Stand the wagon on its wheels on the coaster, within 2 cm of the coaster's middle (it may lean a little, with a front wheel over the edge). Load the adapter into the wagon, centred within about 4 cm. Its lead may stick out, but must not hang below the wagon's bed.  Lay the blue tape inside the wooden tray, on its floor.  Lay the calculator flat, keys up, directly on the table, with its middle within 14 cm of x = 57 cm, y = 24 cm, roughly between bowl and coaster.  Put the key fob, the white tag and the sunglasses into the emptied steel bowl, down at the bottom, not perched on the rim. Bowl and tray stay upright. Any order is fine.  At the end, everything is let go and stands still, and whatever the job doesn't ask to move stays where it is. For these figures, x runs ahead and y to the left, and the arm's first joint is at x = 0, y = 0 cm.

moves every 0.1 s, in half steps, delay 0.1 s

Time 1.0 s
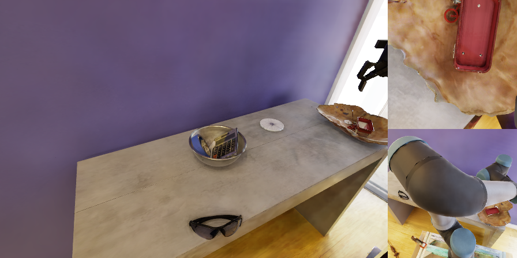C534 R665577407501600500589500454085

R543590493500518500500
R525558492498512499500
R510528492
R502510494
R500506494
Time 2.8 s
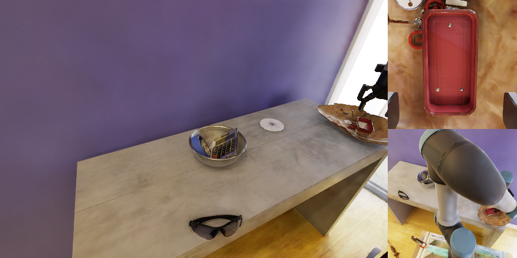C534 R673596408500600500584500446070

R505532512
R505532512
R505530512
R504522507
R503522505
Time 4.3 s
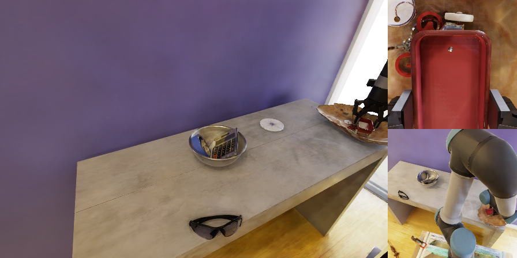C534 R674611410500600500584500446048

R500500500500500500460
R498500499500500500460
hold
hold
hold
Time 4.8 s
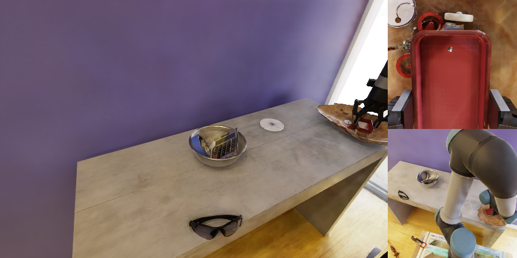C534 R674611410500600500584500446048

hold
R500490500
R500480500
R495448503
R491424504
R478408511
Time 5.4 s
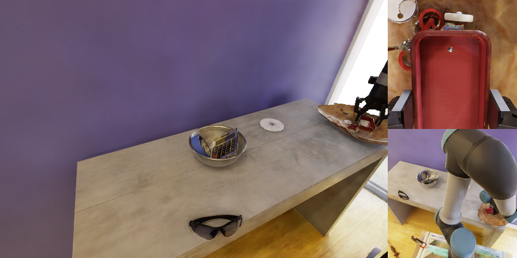C534 R674606410500600499584500446048

R470412512
R452420518
R443428518
R459454514
R481478507
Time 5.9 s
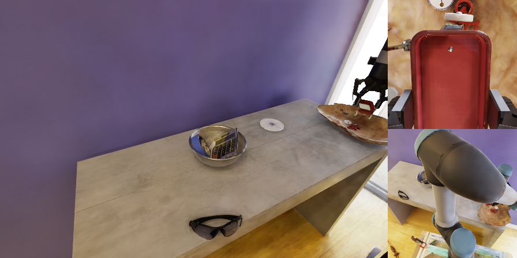C534 R665589412500600499584500446048

R499494504
R499496504
R499496504
R499496504
R499496504
hold
R487500511
R452506532
R398516561
R341530581
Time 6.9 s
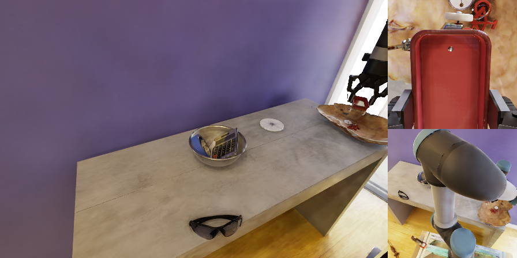C534 R659588416500600500584500446048

R291548582
R256564566
R241578537
R253584507
R297578486
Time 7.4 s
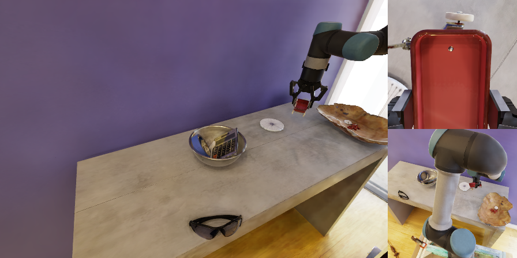C534 R609599430500600500584501446048

R366554482
R441528488
R486510496
R501506498
R502504501
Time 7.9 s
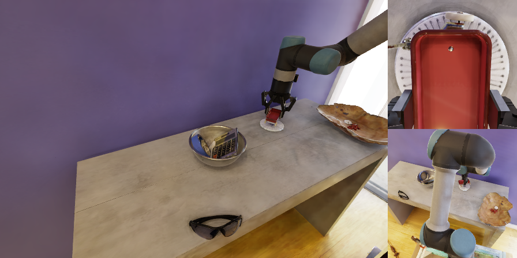C534 R587608428500600500584500446048

R502504501
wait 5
R503508497
R504514495
R504516495
R503514497
R502514499
R502514499
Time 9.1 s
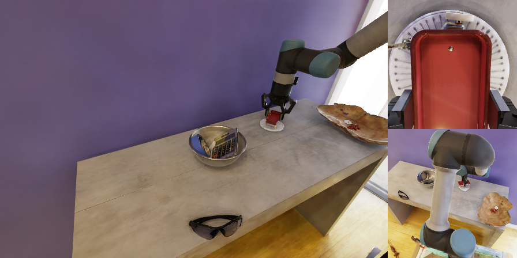C534 R587611427500600500584500446048

R502510499500500500518
R502504499500500500518
R502502499500500500518
R502502499498500499512
hold
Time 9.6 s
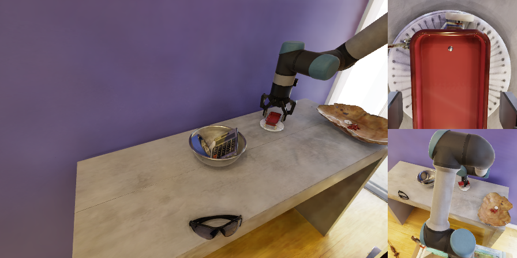C534 R587612427500600500584501446066

hold
hold
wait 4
R499474498
R497450497
R491428494501494504500
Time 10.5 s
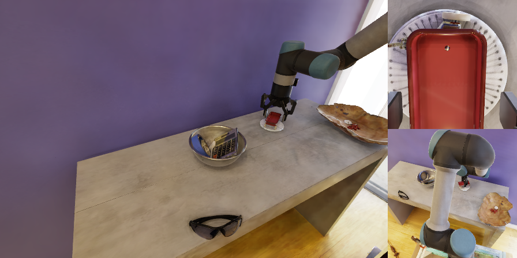C534 R588610427500600499584500446066

R484428491502486509500
R478430484502476515490
R472434480502472517490
R466438472503470519486
R463442469503470519494
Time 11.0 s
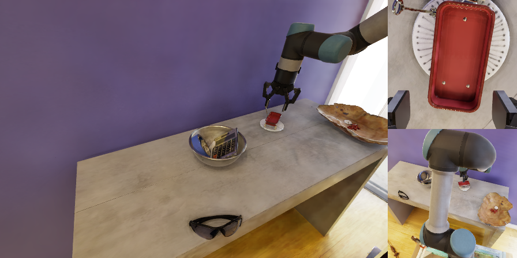C534 R584596424491600499590508458056

R475464477501480513495
R489482489500490506500
R497496497
R497496497
R498494499
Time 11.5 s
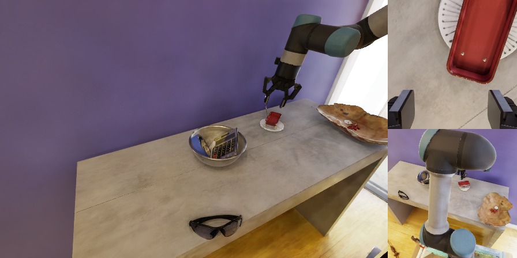C534 R580591421484599498594514468051

R498494499
R498496499
hold
R475500485
R415504446501496502500
R342508388503490505500
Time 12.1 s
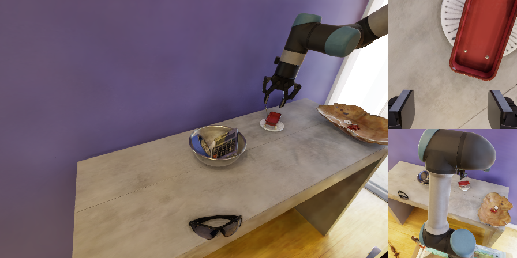C534 R577590419484599499594515469051

R292514334502486507500
R289518301500486508500
R321518306498488508500
R381514358498492506500
R447508429
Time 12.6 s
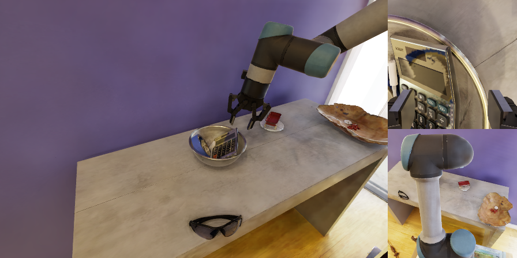C534 R537592382479598497595520478051

R486506482
R500504500
R499504502
R499504502
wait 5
R500512500
R501524498498504499500
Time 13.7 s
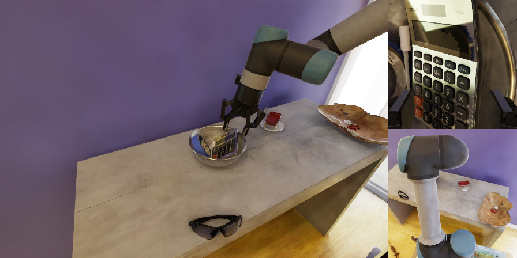C534 R532593377478598497595521479051

R501534498498508499500
R501530496498508499500
R499530498
R497532495
R495536495
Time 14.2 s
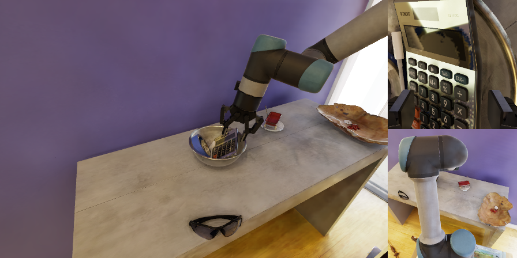C534 R532599377478597497594521475051

R493536494
R495528495
R501514496503500513489
R505500497507502527489
R507496496508504538483
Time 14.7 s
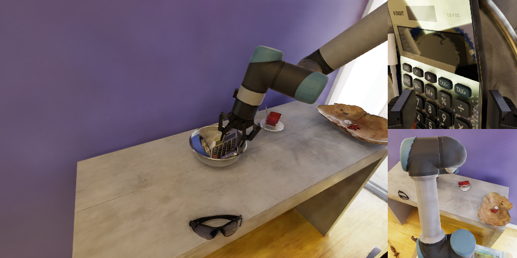C534 R531605376474596498593525475044

R505494497508504538493
R504494499508504538486
R502492499509502536492
R502492499508502531468
R500492500507502529476
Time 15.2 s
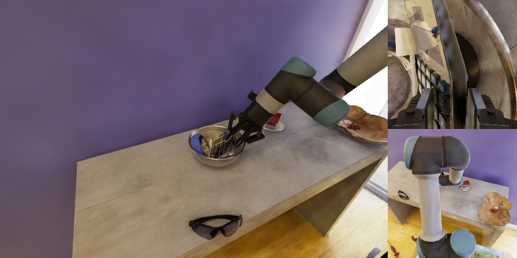C534 R531603376447584506581553476023

R500492500504502518479
R502494499500502506481
R504474499499500498482
R504454499498500499482
R504440499505512505483
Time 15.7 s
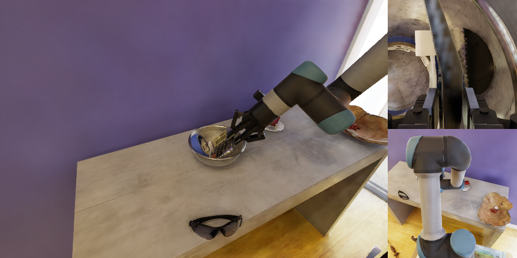C534 R531600376439579508575561476017

R504442501511526513490
R510444503516536517490
R514444504518534519490
R520446503518534517490
R524448502516534517490
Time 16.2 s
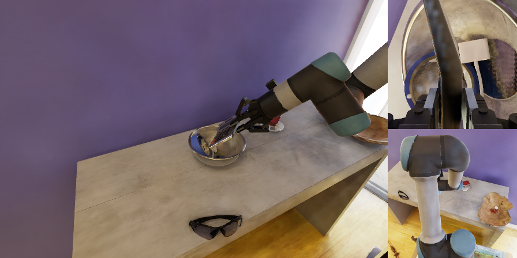C534 R533587377435570529563571468016

R530452504516534517490
R534454505516534519490
R538458504518534519490
R542462505516534517490
R532476503511524511490
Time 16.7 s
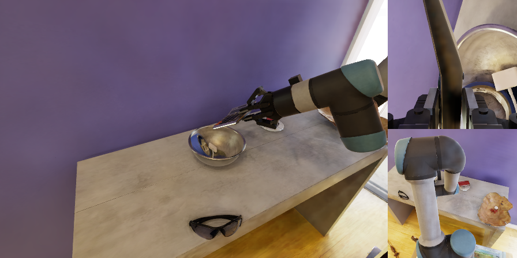C534 R540577379437556555542583464016

R518488501507512506490
R509498496501506502490
R509498496501504502490
R509498496501506502490
R509498498
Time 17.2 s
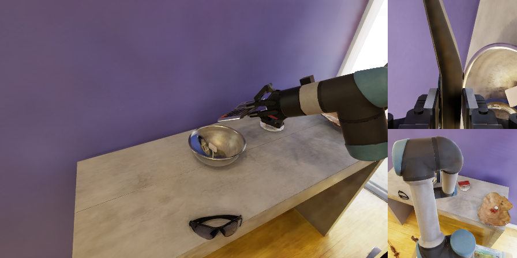C534 R544574380441550563534587464016

R507498498501504502490
R506498500
R506498500501504502490
R506500500
R507498498502504501490
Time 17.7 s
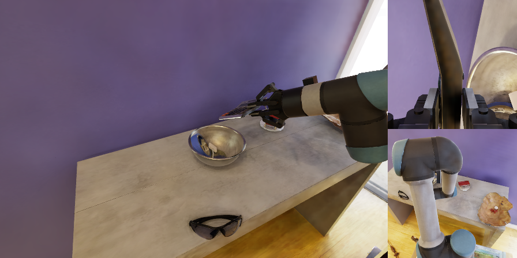C534 R545574380441548565532588464016

R507498498502504501490
R509496498503504503490
R506498500501504502490
R506498500501504502490
R506500500
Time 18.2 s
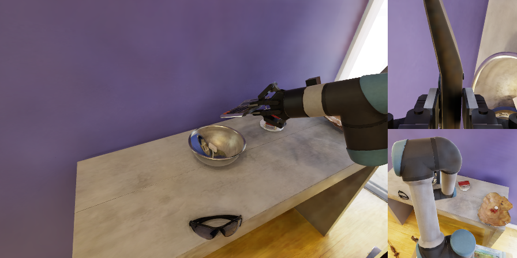C534 R546573380443546568530589465016

R505498497
R503500497
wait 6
R508506502
R530528512
R560554523
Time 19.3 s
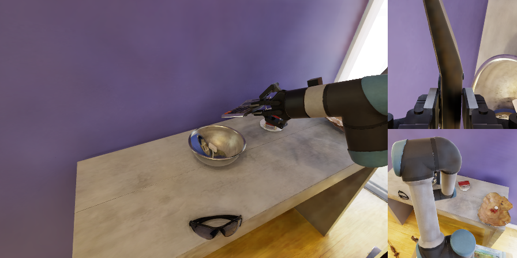C534 R547574380443546569529589465016

R588574528
R603578524
R609572517
R601556509
R582540502
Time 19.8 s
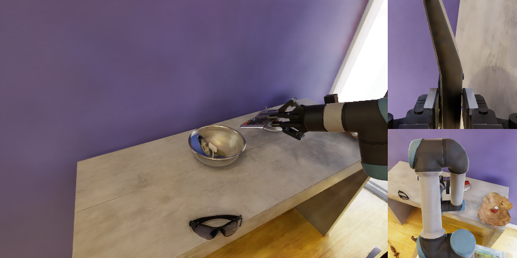C534 R568588385443545569529589465016

R554524498
R525514499
R508506500
R501504502
R501504502
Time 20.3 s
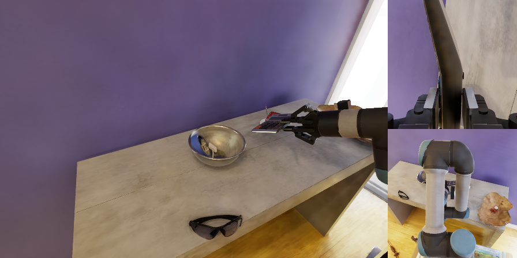C534 R577592385443545569529589465016

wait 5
R492508506
R486514513
R479520517
R479520517
R479520517
R481520518
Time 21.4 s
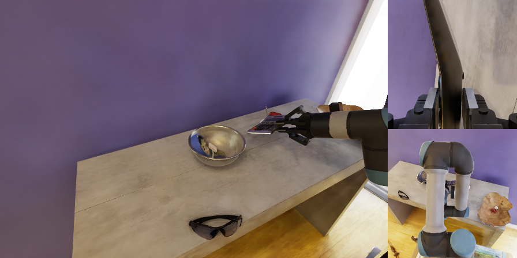C534 R573595388443546569529589465016

R479520517
R482518514
R485522510
R488526507
R487530509
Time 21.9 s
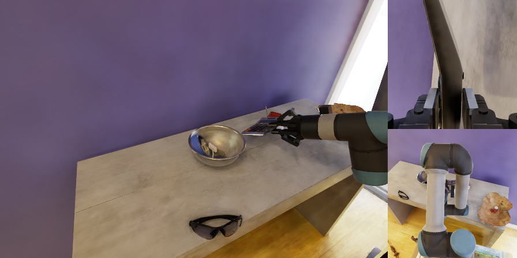C534 R570600391443546569529589465016

R487530509
R487530509
R490530508
R490528508
R490524506
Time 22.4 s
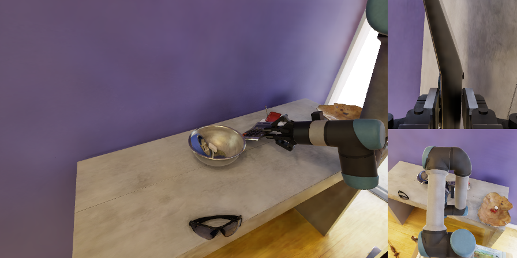C534 R567607394443546568529589465016

R493522504
R496520499
R499516498502502501516
R499512498502502501516
R502514494500500500516
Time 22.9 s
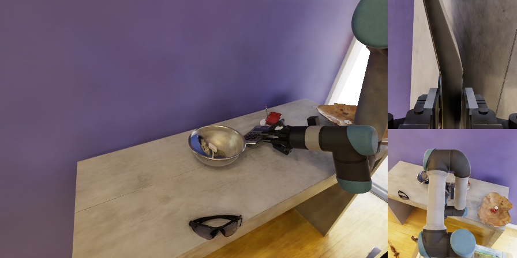C534 R566611395444546569529589465021

R505518491500500500507
R513512483
R518506478
R522500473
R521502470
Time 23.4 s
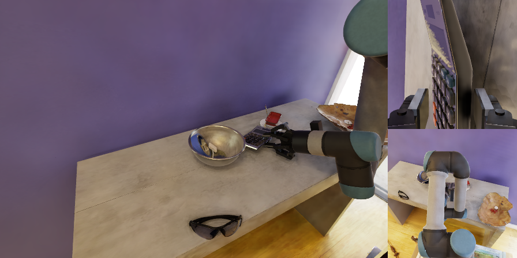C534 R568614392444545569529589465032

R520500472
R521478470
R523454469
R517440476488502492500
R512442487477504485500
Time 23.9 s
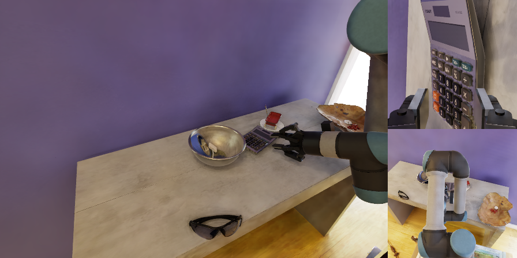C534 R573609386444546569529589464032

R507442498468506479507
R509442498468506479507
R512442503468506479509
R514444504470506479500
R514444508470506479506
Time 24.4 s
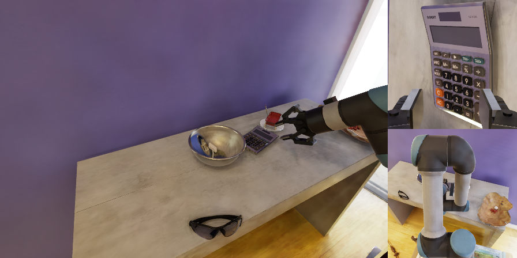C534 R576598385456570557540572443041

R514444510470506479500
R517444515470506481506
R518446517470506481500
R519446520468506479506
R519448520468506479500
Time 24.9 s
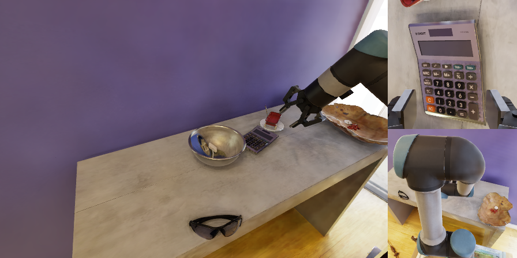C534 R579587388472588539547548426048

R511464513481504486500
R504482507493502496500
R498496501
R499496502
R500496500
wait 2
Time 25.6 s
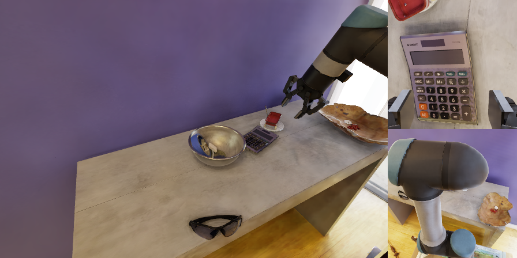C534 R581581390479593529549536420052

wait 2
R507502506
R530512527499502496500
R565528557498502491500
R606544583494504486500
R640556594492504485500
R669562596488504484500
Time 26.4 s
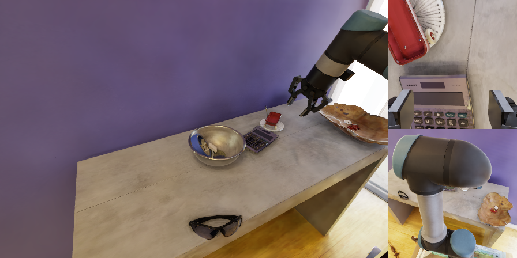C534 R594586401485595528550532419052

R689568589486504484500
R703570576481504485500
R706570556480504488500
R702566534481502493500
R688560516482502497500
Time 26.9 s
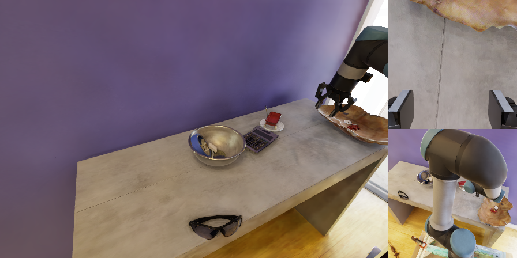C534 R637600419496598517550517415052

R666554500484502500500
R637546492485502502500
R601536486489502501500
R563522488493502502500
R527512491
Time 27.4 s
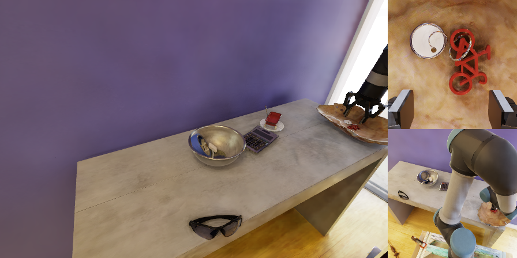C534 R670609420497600508549508413052

R508506494
R499504496
R499504496
R499504498
R499504498
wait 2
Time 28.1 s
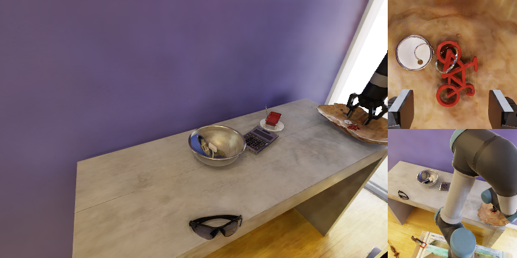C534 R672610419496600507548508413052

hold
R501508498498500499489
R501512498498500499489
R502514501500500500491
R501512502
R502512501
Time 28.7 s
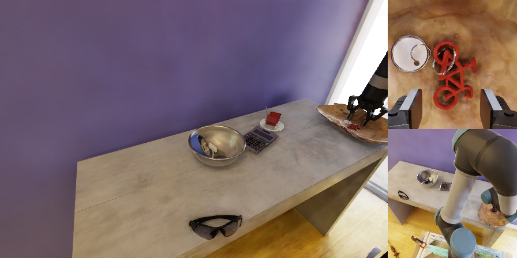C534 R672612419496600506548507413041

R502512501
R502510501
R502510501498502499500
R502508501
R502508501
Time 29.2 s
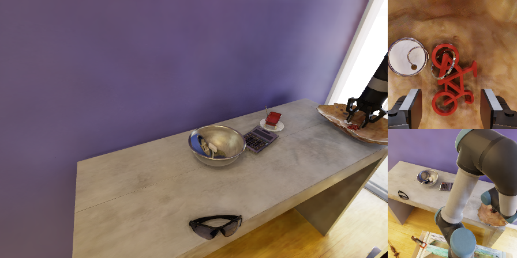C534 R672614419496600506548507412041

R502506501
R502506501
R502504501
R502506501
R502506501
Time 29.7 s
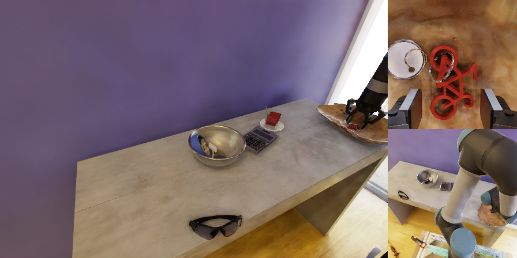C534 R672616419496600505547507412041

R502506501
R502504501
R502504501
R502506501
R502506501
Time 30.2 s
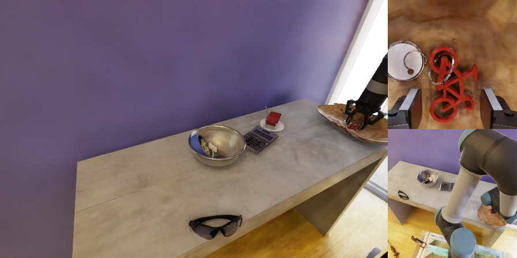C534 R672617419496600506547507412041

R502506499
R502504499
hold
hold
hold
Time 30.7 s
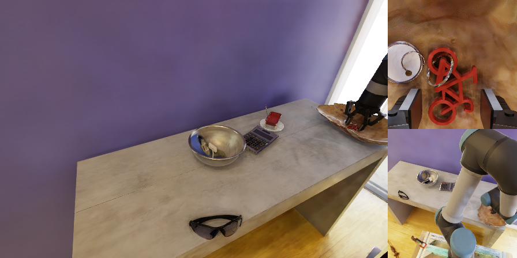C534 R672618419496600506547507412041

hold
hold
hold
hold
R500502500
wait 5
R500502500
hold
hold
hold
hold
R498498499
R498494499
R500494500
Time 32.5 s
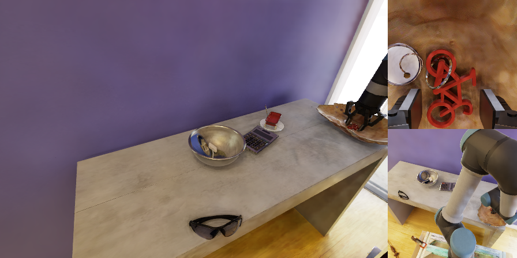C534 R672618419497600505547506412041

R500498500
R499500502502500499485
R499498502502500499485
R499498502500500500487
R500500500500500500495
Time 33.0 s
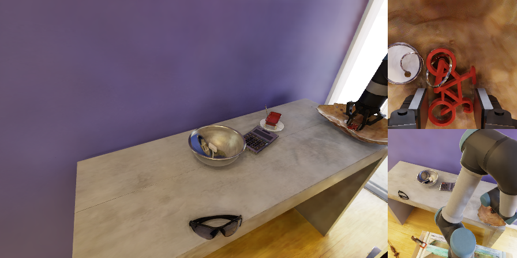C534 R672618418497600506547507412032

R499500502500500500495
R499498502502500501495
hold
hold
hold
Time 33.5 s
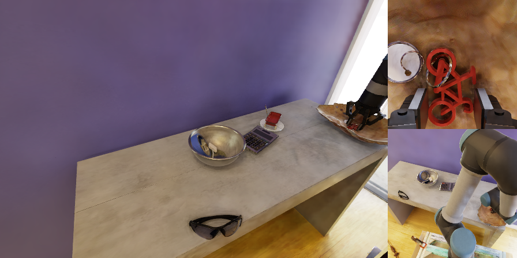C534 R672618419496600506547507412032

hold
R502494501
R502488501
R496456499
R492428498
R480410497
R470414496
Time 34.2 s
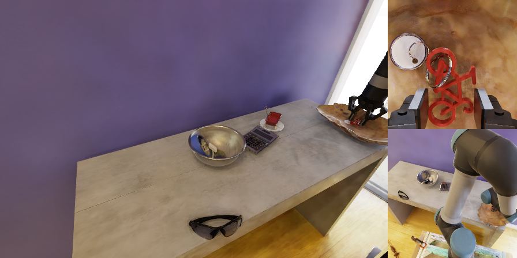C534 R671609418496600506547507412032

R453422491
R443428489
R461456491
R482480497
hold
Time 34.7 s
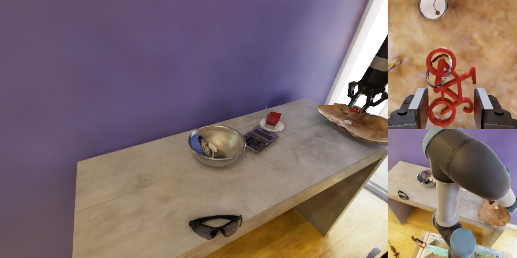C534 R662595416496600506547507412032

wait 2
R493498504499496498490
R471496515499486498490
R437494526497472497490
R399494537494456498490
R361496539493442496490
